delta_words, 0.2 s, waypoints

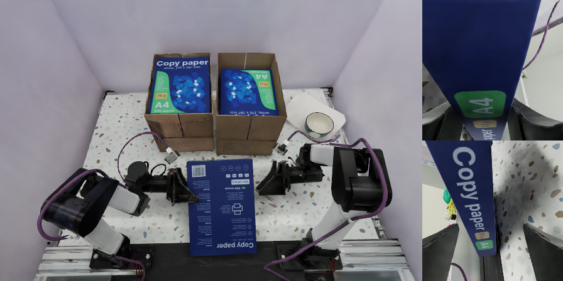R 152 738 277, -99 11 -2, 9 86 50, 86. L -61 731 251, 100 3 -1, 2 -85 -53, 48. Camera 851, -1 84 54, 100 2 0

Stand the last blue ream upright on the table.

R left 5 up 20 away 8 tipaway 7 cw 2 tipleft 3 open 1 L right 1 up 8 away 5 tipaway 4 ccw 1 tipright 1 close 43
